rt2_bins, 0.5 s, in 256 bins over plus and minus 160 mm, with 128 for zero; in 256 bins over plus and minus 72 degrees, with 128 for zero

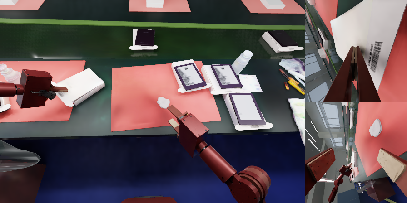R 597 -93 107, 83 48 -28, -24 -14 -96, 74. L 753 371 65, 50 -50 -71, -50 51 -71, 0. Base. Head 0 60. Camera 402 -2 560, 50 -4 -87, -3 -100 3

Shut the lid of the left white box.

0 128 128 128 128 128 128 0 128 128 118 128 128 128 255 128 128 128 128 128
